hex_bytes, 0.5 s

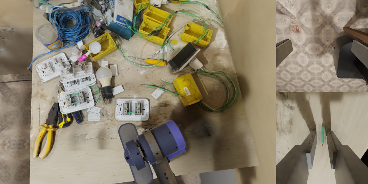R -1 726 -5, 0 100 0, 35 0 -94, 16. L -642 596 23, -2 100 -1, 100 2 0, 90. Camera 748, 1 96 27, 100 -1 0

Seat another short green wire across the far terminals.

7FA802822800800800FFF800800800800800800027
